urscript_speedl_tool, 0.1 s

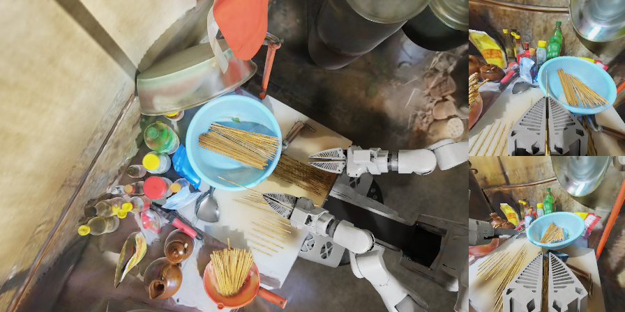R 275 1215 69, -89 46 4, 9 9 99, 12. L 116 1221 -55, -75 55 36, 37 -10 92, 3. Camera 1379, 0 100 7, 100 0 0

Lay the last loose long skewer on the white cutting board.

speedl(in_tool([0.000, 0.000, 0.000, 0.00, 0.00, 0.00]), a=5) # right
rq_move(229) # right
speedl(in_tool([-0.052, -0.024, -0.049, 0.00, 0.00, -0.12]), a=5) # left
rq_move(255) # left
